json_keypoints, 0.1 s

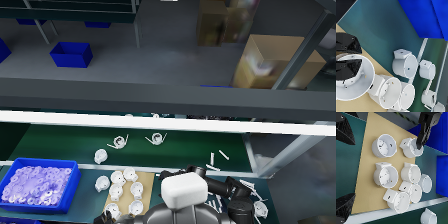R 272 103 166, -2 66 -75, 100 2 -2, 92. L 153 449 61, 71 33 -62, 45 -89 5, 9. Camera -71 73 1383, 63 -4 -77, -3 -100 2
{"right": {"points": [274.8, 23.8, 255.6, 216.0, 102.2, 166.6, 327.9, 103.9, 164.5]}, "left": {"points": [67.2, 409.2, 135.3, 159.5, 435.7, 61.9, 146.5, 461.5, 60.5]}}

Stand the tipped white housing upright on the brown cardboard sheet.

{"right": {"points": [274.6, 23.9, 255.6, 215.7, 102.3, 166.6, 327.7, 103.9, 164.4]}, "left": {"points": [68.6, 410.2, 135.7, 158.2, 439.4, 60.6, 149.2, 457.2, 59.5]}}
